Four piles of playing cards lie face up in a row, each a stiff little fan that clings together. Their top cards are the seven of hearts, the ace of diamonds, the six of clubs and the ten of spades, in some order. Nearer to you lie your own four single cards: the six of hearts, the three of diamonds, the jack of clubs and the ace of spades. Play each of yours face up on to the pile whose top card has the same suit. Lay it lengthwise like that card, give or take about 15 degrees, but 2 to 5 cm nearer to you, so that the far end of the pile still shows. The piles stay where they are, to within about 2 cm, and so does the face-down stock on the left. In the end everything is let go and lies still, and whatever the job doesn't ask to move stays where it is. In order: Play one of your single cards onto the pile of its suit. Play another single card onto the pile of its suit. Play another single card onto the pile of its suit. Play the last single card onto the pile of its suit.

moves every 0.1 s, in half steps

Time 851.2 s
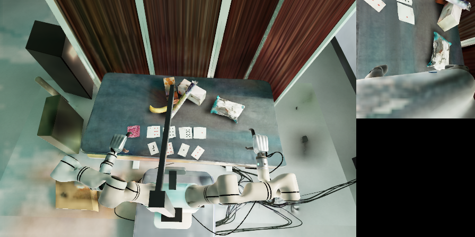C562 R601783363451568555515445582100e609717280 L417793363545585528521460589100e371718307

R490504499500498496477
R480510499498494492477
R456520497495486488493
R438528496493482480500
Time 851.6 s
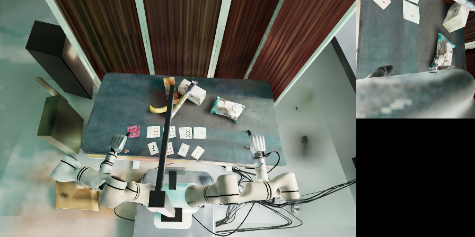C562 R596785363455573551506445584078e609718281 L417793363545585528521460589100e371718307

R452522497495486488500
R452522497495486488500
R446528495495482480500
R440526498495482486500
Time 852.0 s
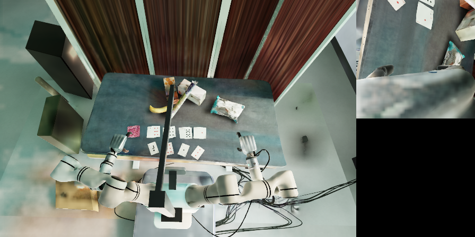C562 R585790362459580543490449585078e609719284 L417793363545585528521460589100e371718307

R444526497493484484500
R438530496493482480500
R442526495495482484500
R442528495493484484500
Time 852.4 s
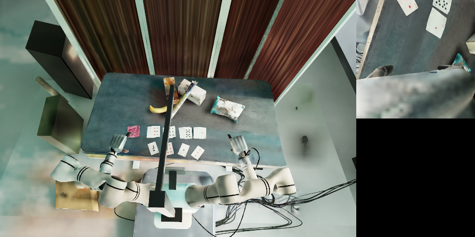C562 R575796362466587536474454585078e608721287 L417793363545585528521460589100e371718307

R438530496493482480500
R444526495493484484500
R444526495493484484500
R438530494493482480500
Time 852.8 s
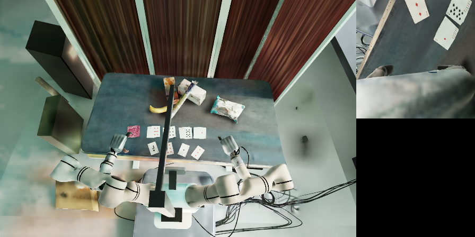C562 R563801361475592529458463583078e607722292 L417793363545585528521460589100e371718307

R444528493493484484500
R446528495493484484500
R440532496493482480500
R442526495493484484500
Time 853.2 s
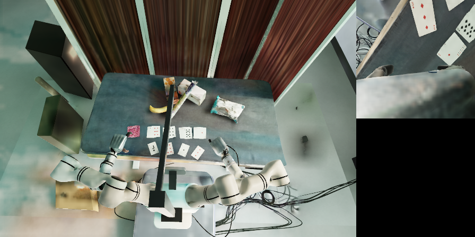C562 R552807360485596522443473578078e605725297 L417793363545585528521460589100e371718307

R444528495493484484500
R438530496493482482500
R442526493493484486500
R446526495493486486500
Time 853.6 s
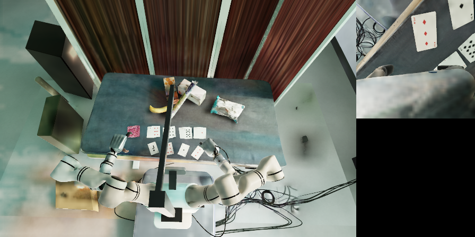C562 R541812359496598517432484572078e602728304 L417793363545585528521460589100e371718307

R448528497493486484500
R446524495493486486500
R464516496495490490500
R472514498496494494500
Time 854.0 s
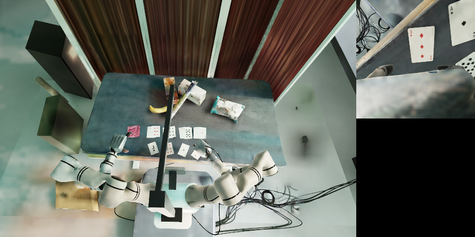C562 R533817359504599514425494566078e598731310 L417793363545585528521460589100e371718307

R476514499498494494500
R476512497498494494500
R482510499498494494500
R484508499
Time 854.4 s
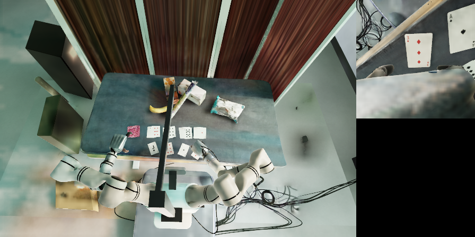C562 R529819358507599513422498563078e595733313 L417793363545585528521460589100e371718307

R484508499500496496500
R486510499500496494500
R486508499498496496500
R492504500
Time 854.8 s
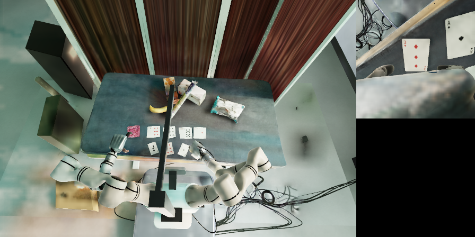C562 R527821358510599512421500561078e593734315 L417793363545585528521460589100e371718307

R496502500
hold
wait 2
R500510502500500500495
R498518502500500500495
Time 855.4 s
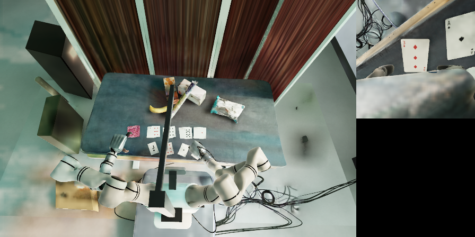C562 R527821358510599512421501561078e592734315 L417793363545585528521460589100e371718307

R498526498500500500495
R498528496500500500495
R500526496
R500516496
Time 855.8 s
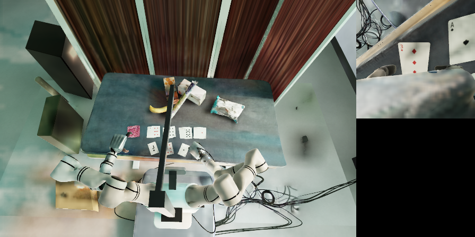C562 R526827359510599512421501561070e591738315 L417793363545585528521460589100e371718307

R500514496
R500516498
R500514496
R500510496
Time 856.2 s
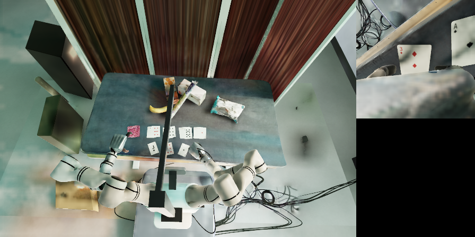C562 R526829359510599513421501561070e590740314 L417793363545585528521460589100e371718307

R498510496
R500510498
R500508496
R500508496
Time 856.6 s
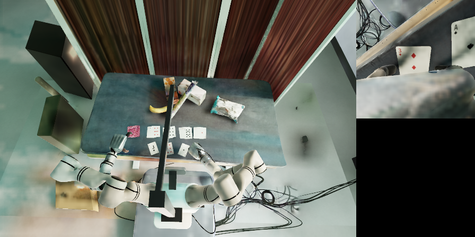C562 R526830359510599513421500561070e590741314 L417793363545585528521460589100e371718307

R502508496
R502508496
R502508496
R502508496
R502508496
R502508496
R502508496
R502508496
R502508496
R502508496
R502508496
R502508496
R502508496
R502508496
R502506496498500500495
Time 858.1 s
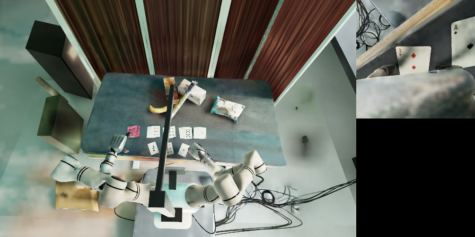C562 R526830359510599513421500561069e590741314 L417793363545585528521460589100e371718307

R502504496498500500495
R504500494498500500495
R502500496498500500495
R502502496498500500495
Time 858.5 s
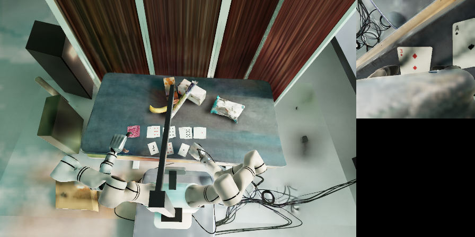C562 R526830358510599512421500561059e590741314 L417793363545585528521460589100e371718307

R502502498498500500495
R502500498500500500495
R500500500500500500495
R500500498500500500495
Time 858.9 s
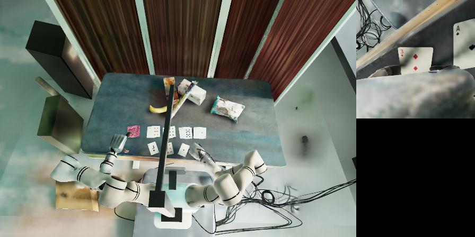C562 R527830358510599512421501561052e590741314 L417793363545585528521460589100e371718307

R500500498500500500495
R500500498500500500495
R500500500500500500495
R500500500500500500508
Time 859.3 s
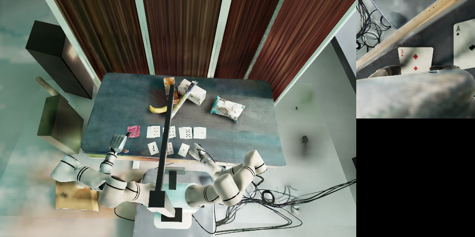C562 R527830358510599512421501561052e590740314 L417793363545585528521460589100e371718307

R500492500
R500486500
R502474502
R502466504
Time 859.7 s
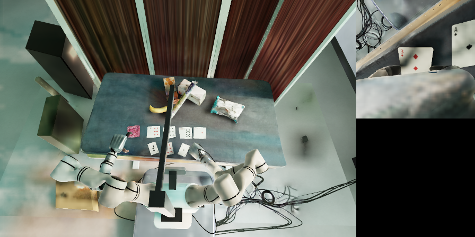C562 R526827357510599512420501560052e591739314 L417793363545585528521460589100e371718307

R500476506
R502492506
R502498504
hold
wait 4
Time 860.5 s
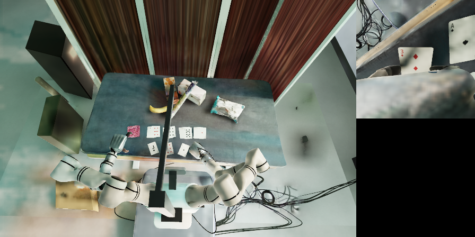C562 R527825358510599512421501561052e592736315 L417793363545585528521460589100e371718307

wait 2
R502496506500496500500
R503490514500492500500
R510488535502482498500
R513488549502474498500
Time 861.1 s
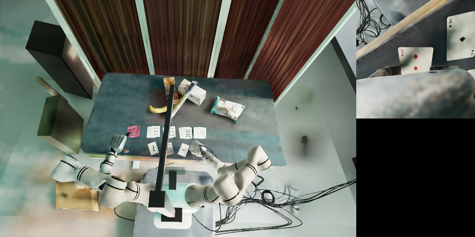C562 R527823362508599511416500554052e592731317 L417793363545585528521460589100e371718307

R520492563504466496500
R518496567504462496500
R522502569506460494500
R520506565506458494500
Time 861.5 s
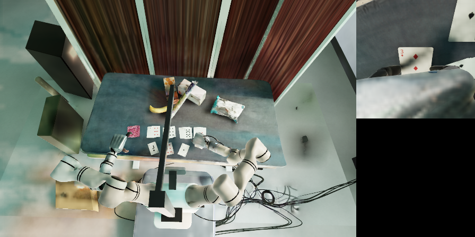C562 R531823374505599512407500537052e589723323 L417793363545585528521460589100e371718307

R514514561506458496500
R507518550504462498500
R500516528502472498500
R497518512502482498500
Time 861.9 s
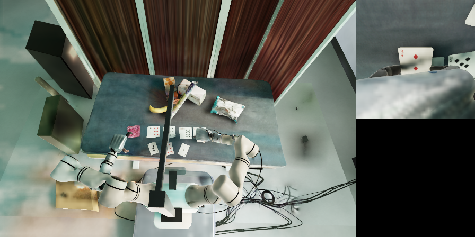C562 R535826386503599515401501514052e579729330 L417793363545585528521460589100e371718307

R498522508502488500500
R500520502500494500500
R500514494
R498506494498498500515
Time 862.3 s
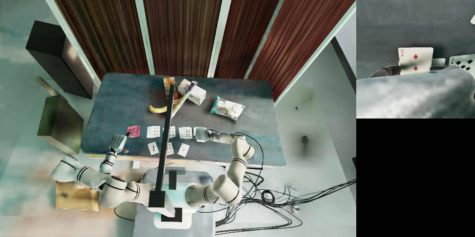C562 R534828388503599516401501511052e576734329 L417793363545585528521460589100e371718307

R502504496498498500515
R500502496500498500505
R500504494
R502504494
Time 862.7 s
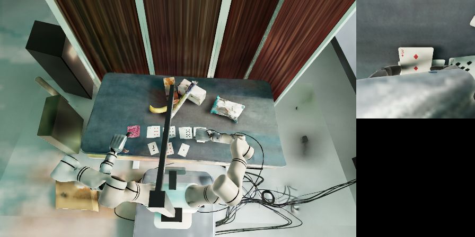C562 R534828387502599515401501510053e576735329 L417793363545585528521460589100e371718307

hold
R502494500500500500521
R500484500500500500521
R500470502500500500512
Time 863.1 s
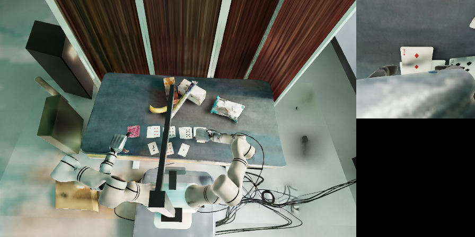C562 R535828386502599515401501510068e576733330 L417793363545585528521460589100e371718307

R498458504
R500472506
R500488506
hold
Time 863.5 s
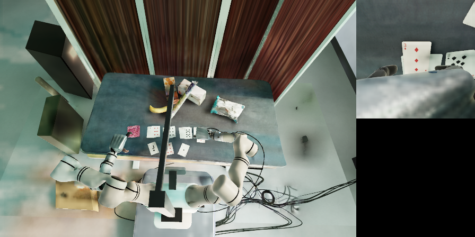C562 R535823387502599515401501510069e578728331 L417793363545585528521460589100e371718307

hold
R490494495502502500500
R481490489502504500500
R463488476500510500500
R450486469500514500500
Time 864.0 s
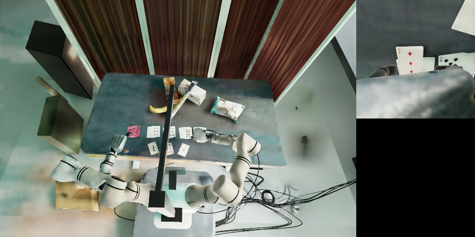C562 R529821383503599517401501514069e580723331 L417793363545585528521460589100e371718307

R458490470496512500500
R462494474498514500500
R454494469500516500500
R445496457496516502500
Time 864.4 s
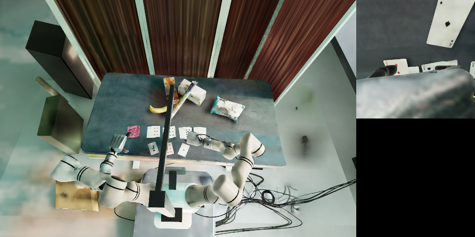C562 R519819376505598517402501522069e584721328 L417793363545585528521460589100e371718307

R452498461496518502500
R452502461496518502500
R456504461494516504500
R466502470492512504500
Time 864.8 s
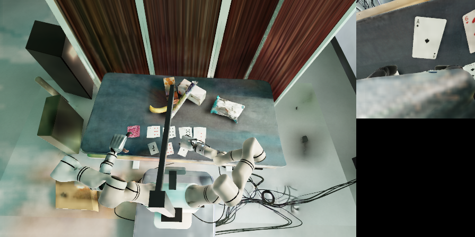C562 R510819369507598516405502531069e586727325 L417793363545585528521460589100e371718307

R473502478494510502500
R475502485498508502500
R477504483498506502500
R485504487
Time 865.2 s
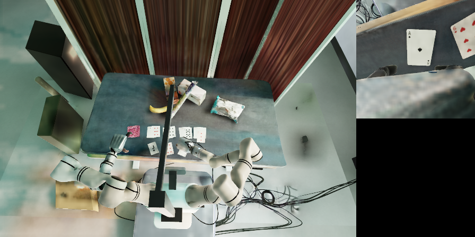C562 R505820366507599515406501535069e583730326 L417793363545585528521460589100e371718307

R485502489498504502500
R487502491
R485502491500504500500
R487502491
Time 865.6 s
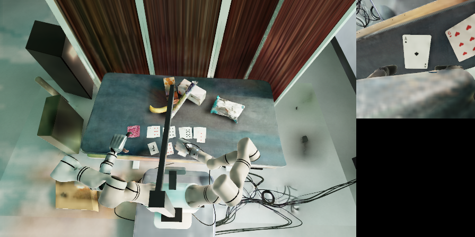C562 R503820365507599515407501537069e581732327 L417793363545585528521460589100e371718307

R489502491
R496502496
hold
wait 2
R500508500500502500495
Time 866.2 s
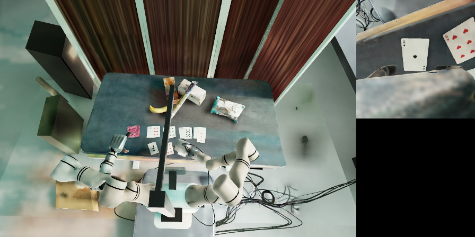C562 R502820363507599515407501538069e580733327 L417793363545585528521460589100e371718307

R500518500500502500495
R502532500500502500495
R502540498
R500534496
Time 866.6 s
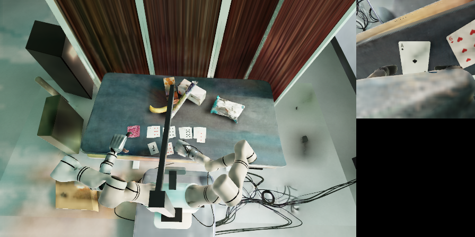C562 R502827364507599515408501539068e579738326 L417793363545585528521460589100e371718307

R500524496
R500514498
R500512498
R500510498498500500495
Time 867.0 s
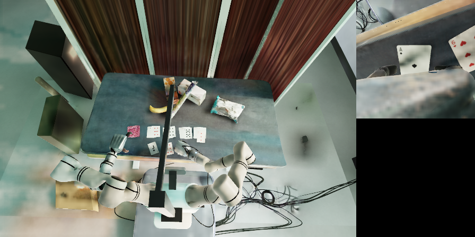C562 R502829364507599515408501539067e578740325 L417793363545585528521460589100e371718307

R502508498498500500495
R500506498500500500495
R500506498
R500504498500500500495
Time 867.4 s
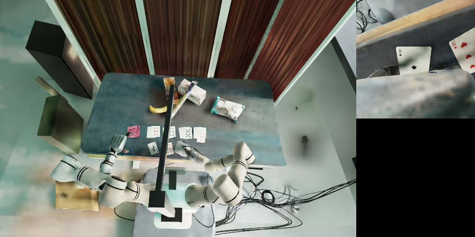C562 R502830364507599515408501539058e578741325 L417793363545585528521460589100e371718307

R502504498
R502504498500500500495
R502504498500500500495
R504504500498500500495
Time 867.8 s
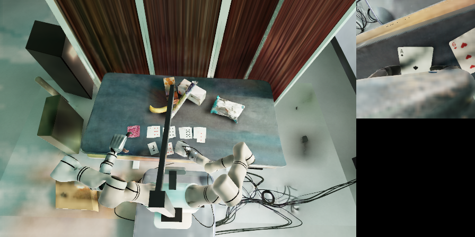C562 R502830364507599515408500539052e578741325 L417793363545585528521460589100e371718307

R502504500498500500495
R502502500500500498495
R502502500500500498495
R502496498498500500508
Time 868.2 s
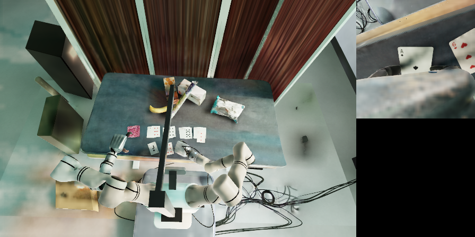C562 R502830363507599515408501538052e578740325 L417793363545585528521460589100e371718307

R502490498
R500476500
R498462502
R498472506
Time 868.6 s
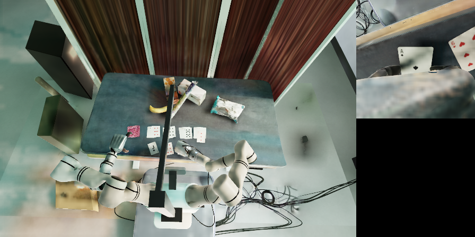C562 R502826363507599513408502538052e579737326 L417793363545585528521460589100e371718307

R498488508
R496496504
R496494504
R496494504
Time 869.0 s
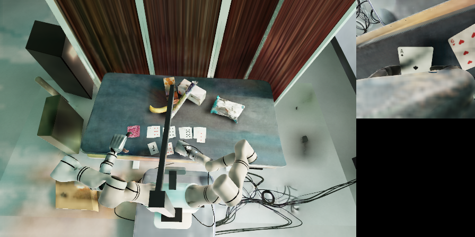C562 R503826363507599513408502538052e579737326 L417793363545585528521460589100e371718307

R496494504
R498496502
hold
hold
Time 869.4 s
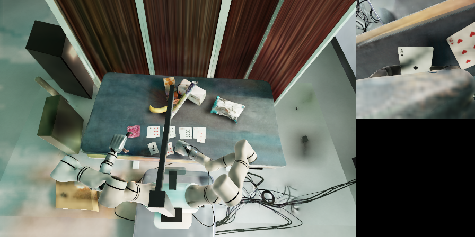C562 R502825363507599514408501538052e579736326 L417793363545585528521460589100e371718307

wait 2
R502494508500498500500
R505488514500494500500
R512486533502482500500
R519490551502472498500
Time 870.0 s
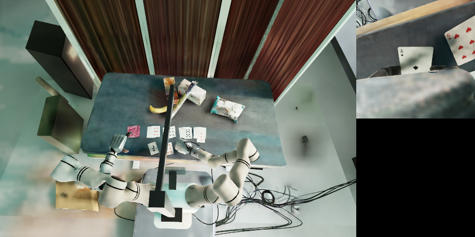C562 R503823367503599512405499532052e581732327 L417793363545585528521460589100e371718307

R528496564506468494500
R518500541508474494500
R519502543508470494500
R519514551502468498500
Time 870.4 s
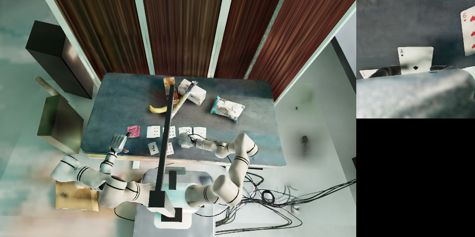C562 R508824378502599513401500515052e576726332 L417793363545585528521460589100e371718307

R520514561510464495500
R504516528504470498500
R501518514502482498500
R500524508502488500500
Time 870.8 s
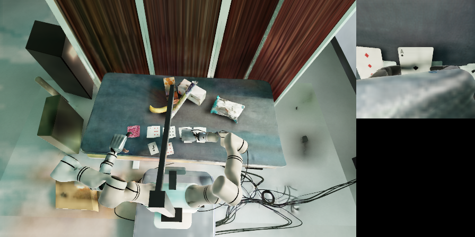C562 R510826386501599516400501499052e567730335 L417793363545585528521460589100e371718307

R500520502500494500500
R502514496
R502506498500498500514
R502504500500500500514
